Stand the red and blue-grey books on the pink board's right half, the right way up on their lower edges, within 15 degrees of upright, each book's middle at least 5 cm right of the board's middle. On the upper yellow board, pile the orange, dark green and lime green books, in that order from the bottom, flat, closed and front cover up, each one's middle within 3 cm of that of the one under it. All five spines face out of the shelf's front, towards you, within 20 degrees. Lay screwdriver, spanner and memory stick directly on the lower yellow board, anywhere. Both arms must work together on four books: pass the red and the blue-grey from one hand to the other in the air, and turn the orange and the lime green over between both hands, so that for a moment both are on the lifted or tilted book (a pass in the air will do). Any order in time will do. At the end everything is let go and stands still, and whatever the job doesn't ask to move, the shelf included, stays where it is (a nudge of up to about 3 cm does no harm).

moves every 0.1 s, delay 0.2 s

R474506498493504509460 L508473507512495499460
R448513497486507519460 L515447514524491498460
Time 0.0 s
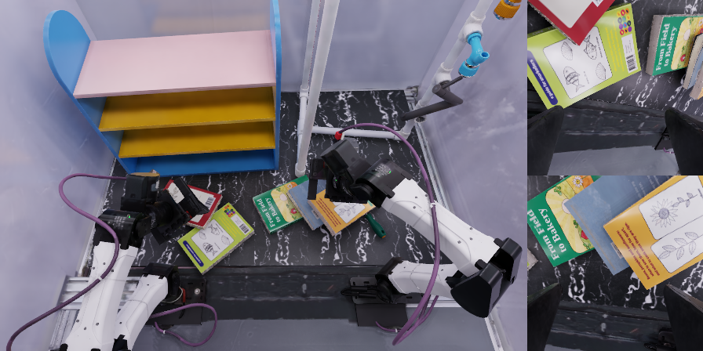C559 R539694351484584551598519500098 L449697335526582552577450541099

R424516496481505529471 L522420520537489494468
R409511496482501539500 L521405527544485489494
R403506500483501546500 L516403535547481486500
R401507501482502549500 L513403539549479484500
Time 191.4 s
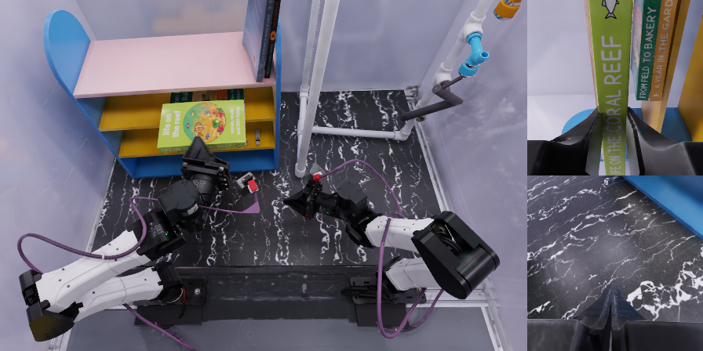C559 R509709356410517540543522588000 L462648363522500598499600500022

hold
hold
hold
hold
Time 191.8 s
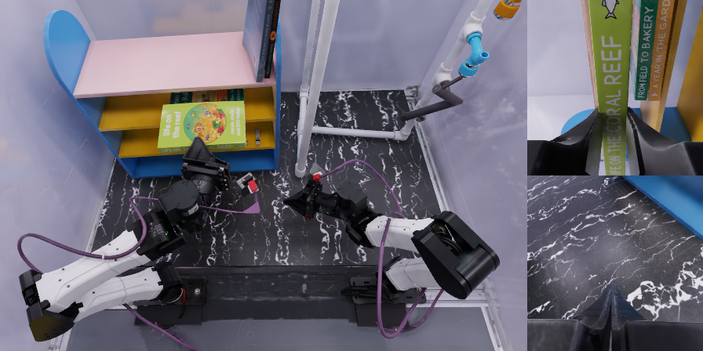C559 R509709356410517540543522588000 L462648363522501598498600499022

L499499513
L497499525501500499490
L497499538
L501499544
L507496536502505497490
L509491535504506496490
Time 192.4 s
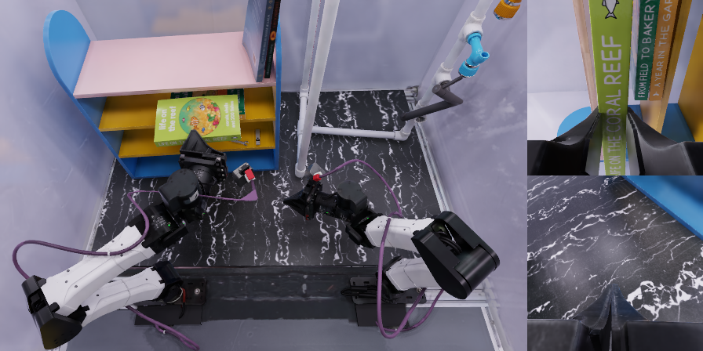C559 R509709356410517540543522588000 L458651373516504599496600496022

L508489532505506496490
L506489532505505496490
L504489522505504497490
L504490516505504497490
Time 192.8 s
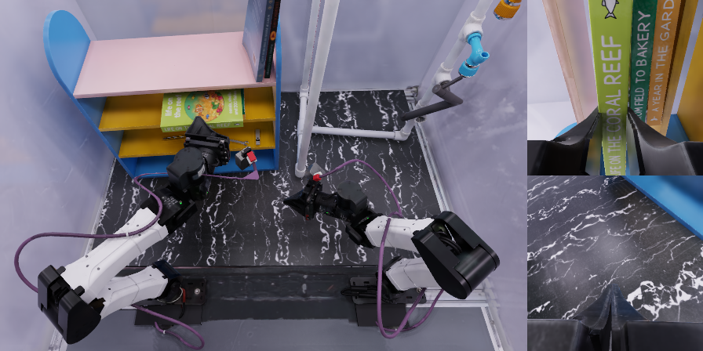C559 R509709356410517540543522588000 L459652385518506598497600495022

L504492513505504498490
L503493515505503498490
L502494515504502498490
L502494512504502498490
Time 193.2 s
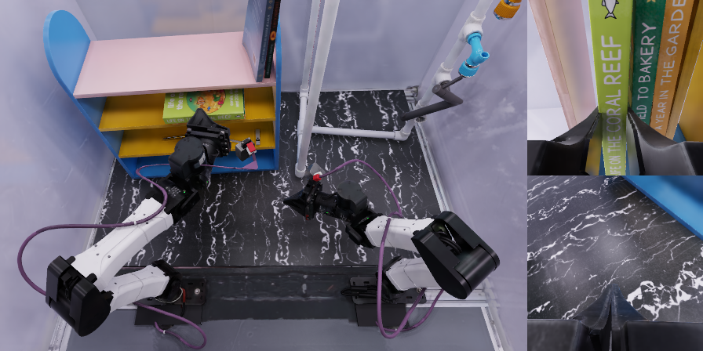C559 R509709356410517540543522588000 L460653389520505598498600495022

L501496507504502498490
L501499504504501499490
L501502502503501499490
L500505501503501499490
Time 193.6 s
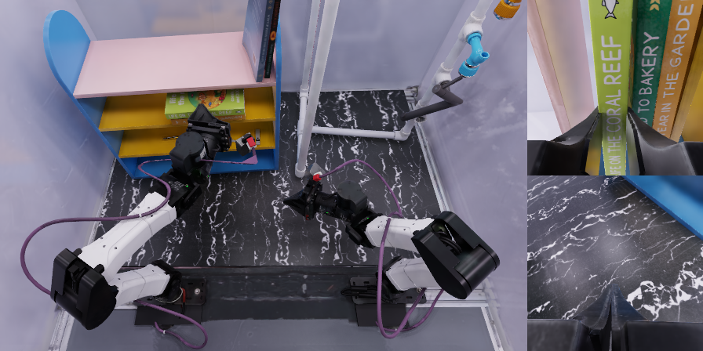C559 R509709356410517540543522588000 L460653393521504598499600496022

L500505500503501499490
L500505500503501499490
L500504500
L500504500
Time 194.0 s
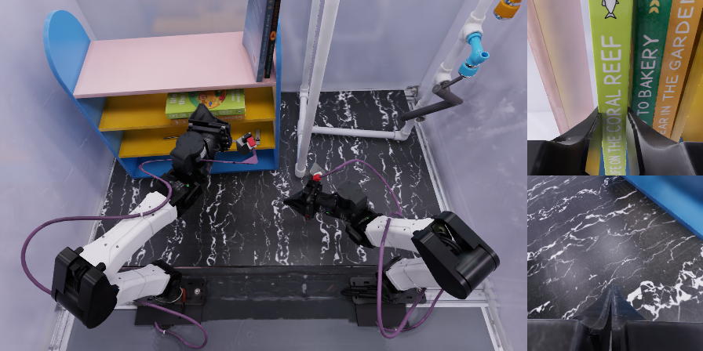C559 R509709356410517540543522588000 L460654393521503598499600497022

L500504500
L500503499
L499503499
L499501499
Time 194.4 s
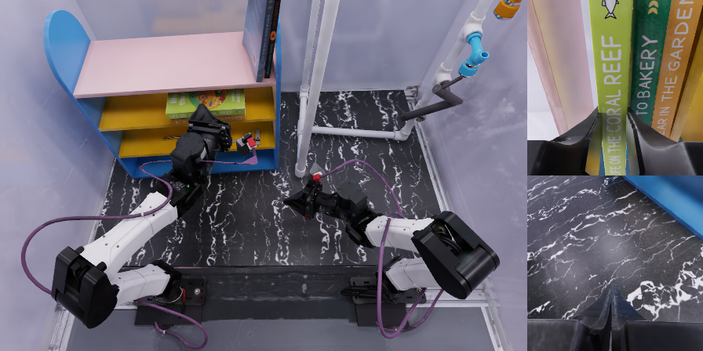C559 R509709356410517540543522588000 L460654393521502598500600498022

L500501500
hold
hold
L500503499500500501540
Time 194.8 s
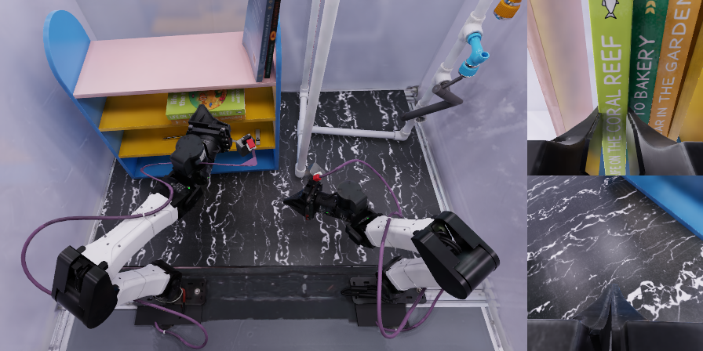C559 R509709356410517540543522588000 L460654393522501598501600499022

L500505499500500501540
L500505499500500501540
L500515500496500503519
L501520492493500504515
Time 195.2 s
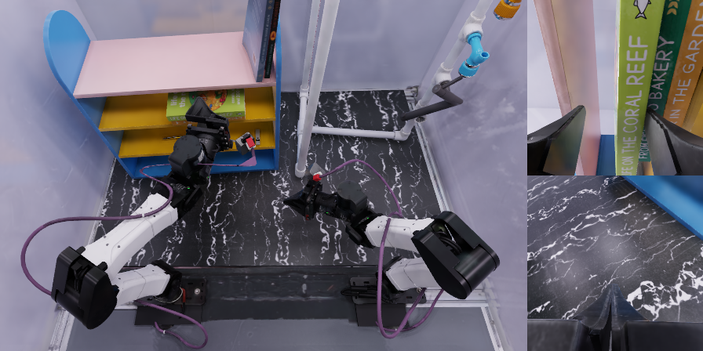C559 R509709356410517540543522588000 L460651393522496597503600504059

L502522483492500504509
L503525476491500504500
L503526472491499505500
L503526471490498505500
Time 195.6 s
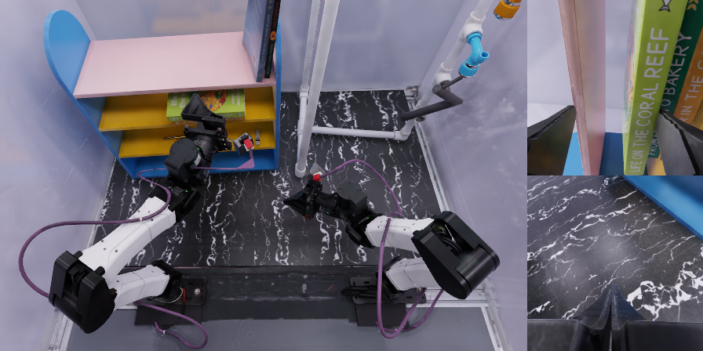C559 R509709356410517540543522588000 L460649389523491597504600508076

L501526472490497506500
L499526482488495494521
L498529493485493482521
L498532501483492471515
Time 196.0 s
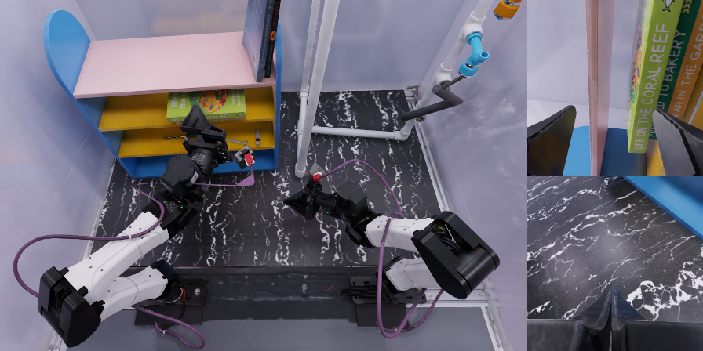C559 R509709356410517540543522588000 L461646379525488596508599510081

L500530504482492464500
L500522503484492460500
L501516502485492457500
L500514501486492456500
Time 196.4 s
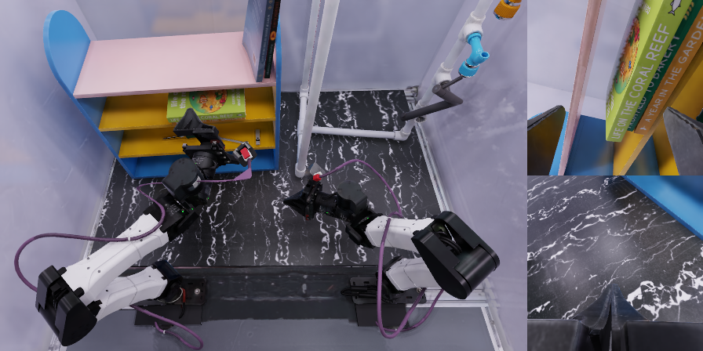C559 R509709356410517540543522588000 L460650380517490598538592502096

L501517501485492456500
L502520501485493456500
L503522500484493456500
L503522500484493457500
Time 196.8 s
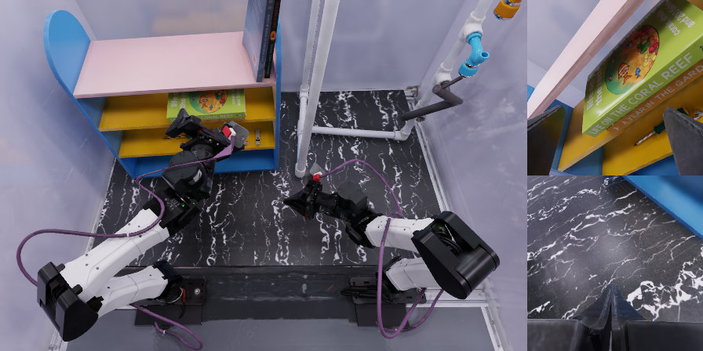C559 R509709356410517540543522588000 L460647380507489599575566502096

L503522500484493457500
L502522500485493461500
L500524500485493465500
L500525500486494474500
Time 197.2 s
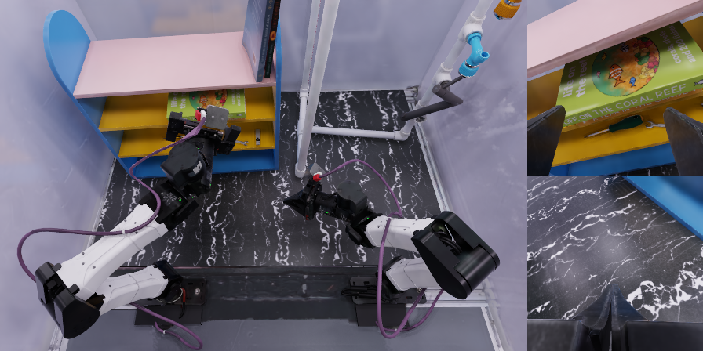C559 R509709356410517540543522588000 L461646380501493600596526501096

L498524500487494481500
L497524500488495490500
L497523500489495497500
L496522500490496501500
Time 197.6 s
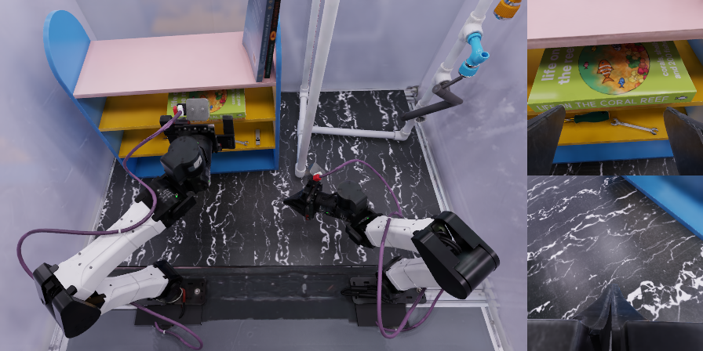C559 R509709356410517540543522588000 L462647380499497600600502501096

L496521500490496503500
L496520499491496504500
L496519500491496505500
L496519499492497505500
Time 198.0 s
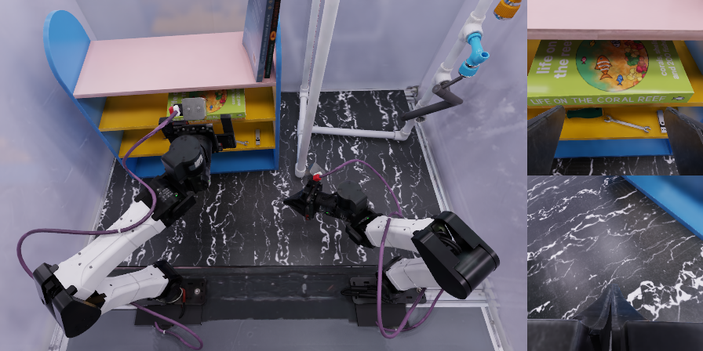C559 R509709356410517540543522588000 L462648380498500600600496502096

L497517498493498505500
L497514498494499505500
L498510498496500504500
L499506499497500503500
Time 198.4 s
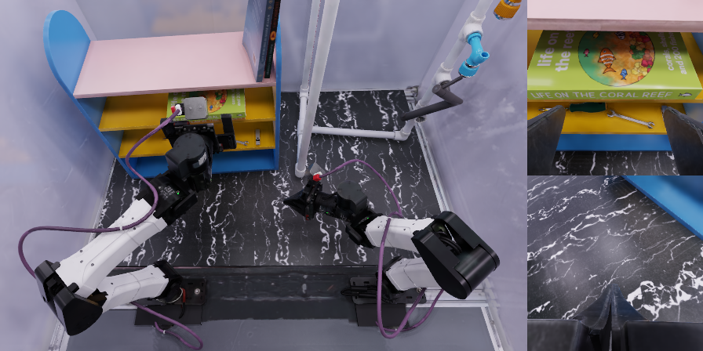C559 R509709356410517540543522588000 L461651380495504600600498505096

L500503499
hold
hold
L500498500
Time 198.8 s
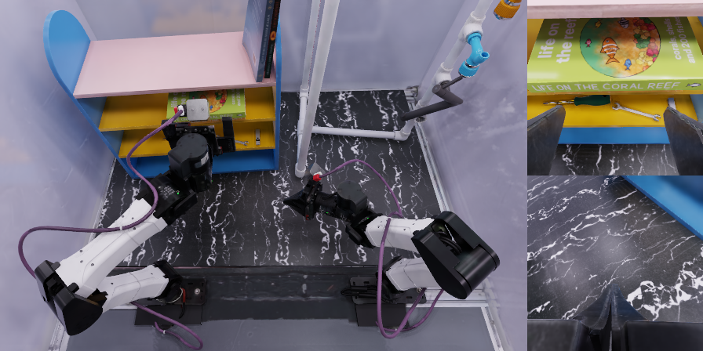C559 R509709356410517540543522588000 L460653380494507600600501506096

L500498500
L500498500
L500498500
L501498500
L501498500
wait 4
L499498511
L499498520
L500499520
L502500519
L505500517500504500500
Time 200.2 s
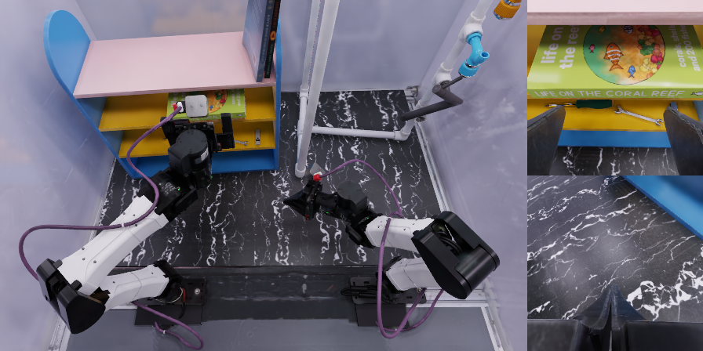C559 R509709356410517540543522588000 L459652383492507599600501508096

L504497518501504500500
L504498518501503500500
L504500515501503501500
L504500511500503501500
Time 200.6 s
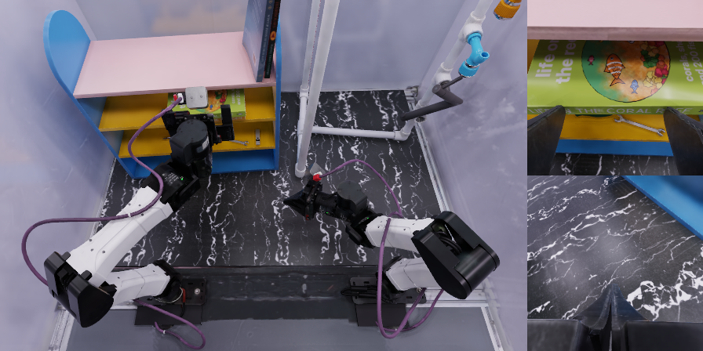C559 R509709356410517540543522588000 L459652389492507599600500508096

L504501510500503501500
L504501510500503501500
L503502511500503501500
L503504512499503501500
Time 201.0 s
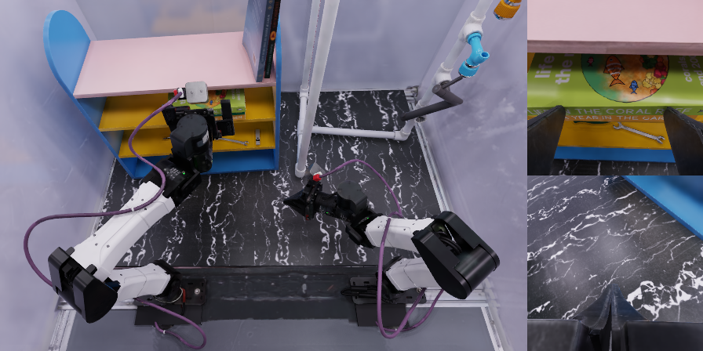C559 R509709356410517540543522588000 L459651391492506599600500508096

L503503511499503501500
L504503508500503502500
L504503505500503502500
L504503503500503502500
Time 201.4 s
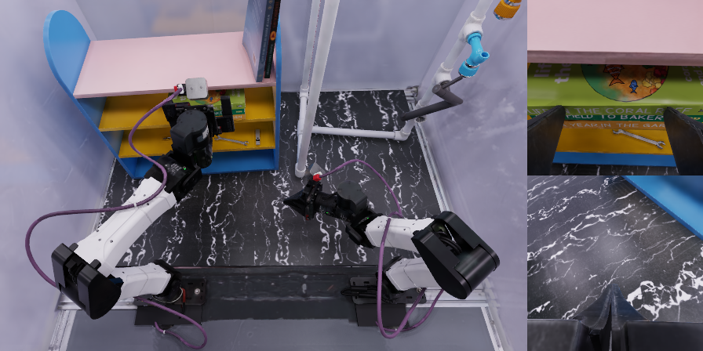C559 R509709356410517540543522588000 L459652394492507599600500508096

L503503503500503501500
L503503503
L503503503
L504503502
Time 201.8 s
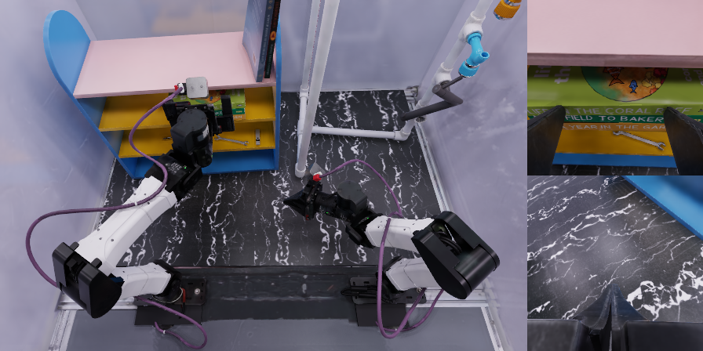C559 R509709356410517540543522588000 L459652394492507599600500508096

L503503501
L503503500
L502504500
L501504500
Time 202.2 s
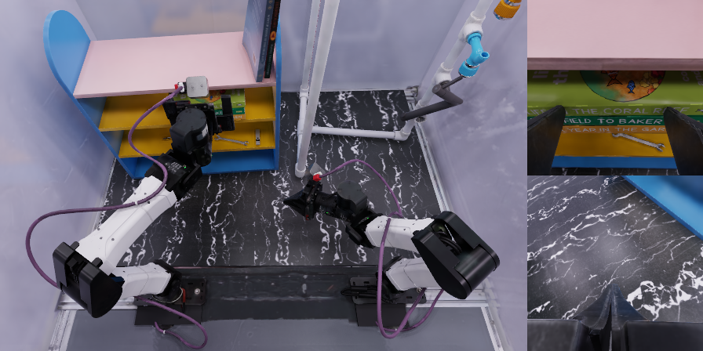C559 R509709356410517540543522588000 L460651395494506600600500506096

L500505500
L500505500
L500505500
L500504499
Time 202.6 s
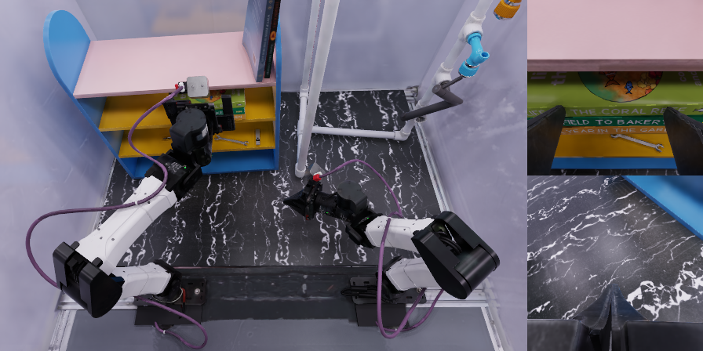C559 R509709356410517540543522588000 L460651395495505600600500505096

L500504499
L499503499
L499502499
hold
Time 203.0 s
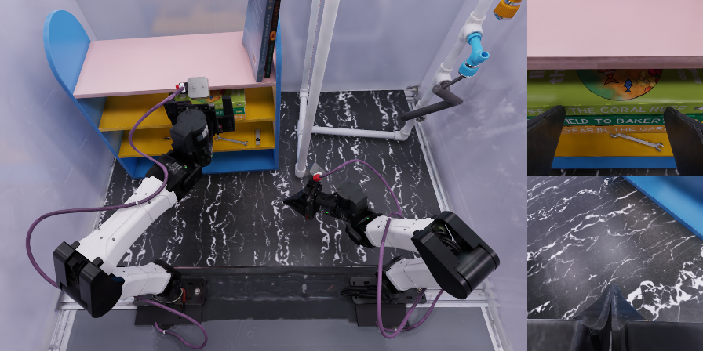C559 R509709356410517540543522588000 L460652395495506600600500505096

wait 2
R500500500500500500540 L500500486
R500500500500500500540 L500500472
R500500500500500500540 L500499460
R500500500500500500540 L499494454
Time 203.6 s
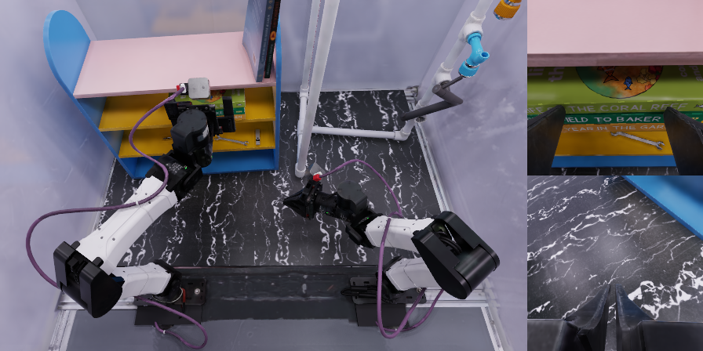C559 R509709356410517540543522588038 L460654393496508600600502504096

R499500500500500500540 L495491462502497498500
R500500500500500500540 L493495470501495499500
R500500500500500500521 L494501476499495499500
R499500500500500500513 L496504479499496500500
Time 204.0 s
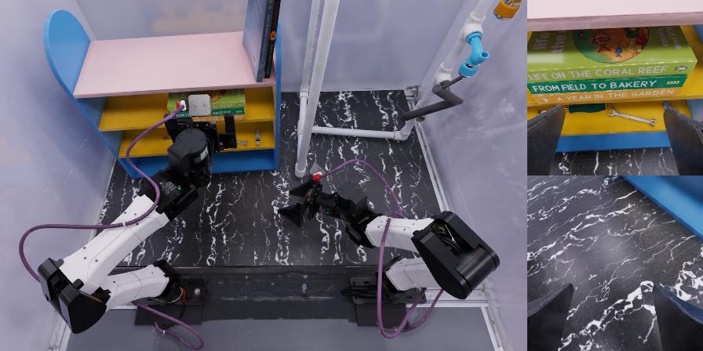C559 R509709356410517540543522588085 L462651381498505600600501502096

L495502481499496500500
L494500483500496499500
L494498487500496498500
L495499488500497498483
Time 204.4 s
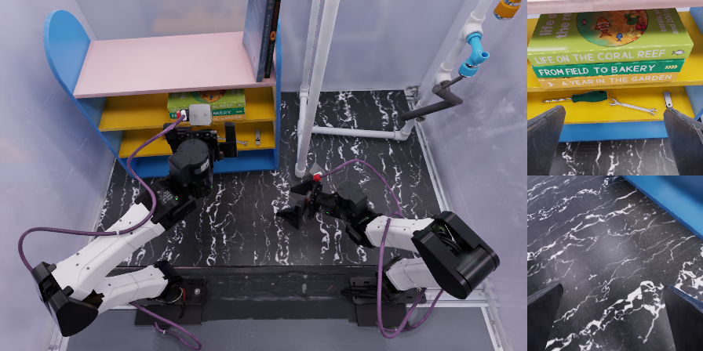C559 R509709356410517540543522588097 L462652376497507600600503503096

L495499488500497499483
L496500487500498499487
L496499487
L496499491500497498500
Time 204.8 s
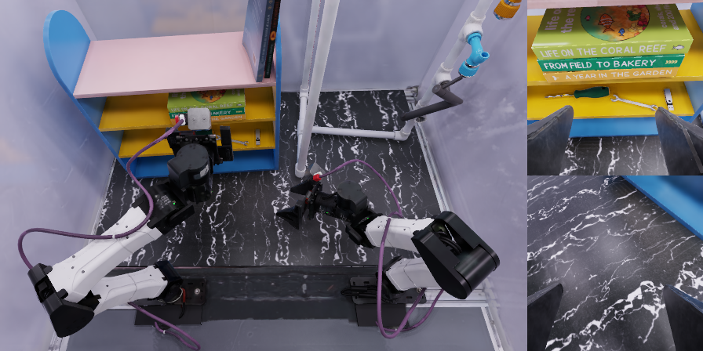C559 R509709356410517540543522588097 L462652373496507600600503503080

L496500494500497498500
L496500496
L497500497
L497499497
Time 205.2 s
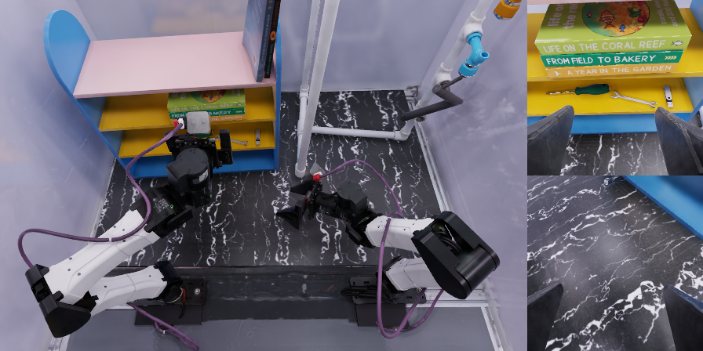C559 R509709356410517540543522588097 L461652371496507600600502504080

L498499497
L498499497
L498499498
L498498498
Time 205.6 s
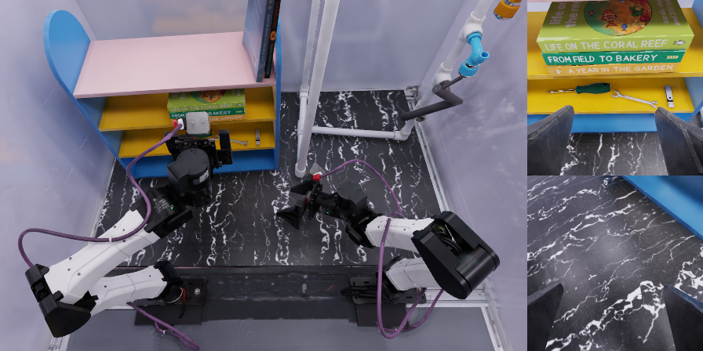C559 R509709356410517541543522587097 L461652371495507600600502505080

hold
hold
hold
hold
